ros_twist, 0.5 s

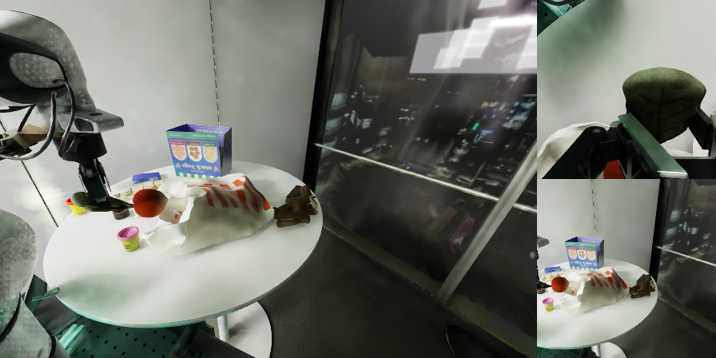R 193 -248 161, 1 -1 -100, 89 -46 1, 52. Camera -321 -34 426, 34 -83 -43, -92 -39 4

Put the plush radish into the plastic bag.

twist: {linear: {x: -0.058, y: -0.071, z: -0.079}, angular: {x: 0.04, y: -0.03, z: 0.06}}
gripper: {position: 0.012}
